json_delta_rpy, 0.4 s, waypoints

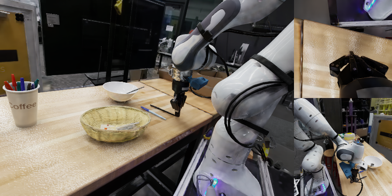R 221 -190 18, -13 1 -99, 10 99 0, 2. Camera 56 514 350, 40 -84 -37, -86 -48 16

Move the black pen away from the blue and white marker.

{"arm": {"position": {"x": 3.8, "y": -2.4, "z": -1.0}, "rotation": {"roll": -0.1, "pitch": -0.7, "yaw": 0.1}, "grip": 0.25}}
